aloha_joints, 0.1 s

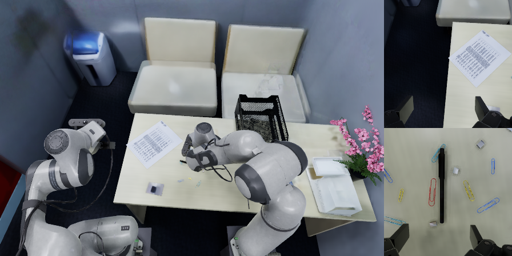R joints 30 9 -1 -144 1 152 -43, 405 -82 74, 0 0 -100, 94 -33 0, 88. L joints 7 -63 5 -162 1 125 9, 343 364 389, 46 0 -89, -1 -100 0, 88. Camera -143 -1 1271, 54 -3 -84, -2 -100 2
[0.115, -1.104, 0.086, -2.820, 0.016, 2.184, 0.152, 1.00, 0.532, 0.151, -0.025, -2.514, 0.010, 2.652, -0.752, 1.00]

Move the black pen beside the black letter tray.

[0.115, -1.104, 0.086, -2.820, 0.016, 2.184, 0.152, 1.00, 0.531, 0.147, -0.025, -2.512, 0.012, 2.648, -0.754, 1.00]
